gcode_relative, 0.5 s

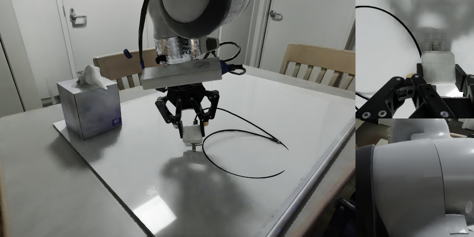R 488 204 54, -15 -13 -98, 71 68 -20, 45. Camera 170 509 318, 69 -56 -46, -62 -78 2

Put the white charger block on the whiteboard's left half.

G91 G1 X-4.0 Y11.3 Z-2.0 A-11.0 B-5.7 C0.4 S5.6
